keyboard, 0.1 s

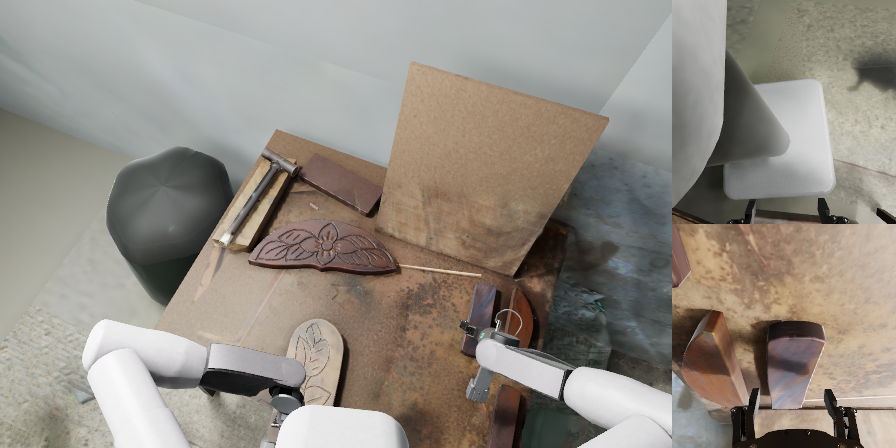R 401 1232 377, 16 86 48, -95 0 31, 70. L -53 1235 84, 6 92 -39, -99 11 12, 70. Camera 1292, 2 88 48, 100 -2 0

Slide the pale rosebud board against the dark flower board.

L> f1
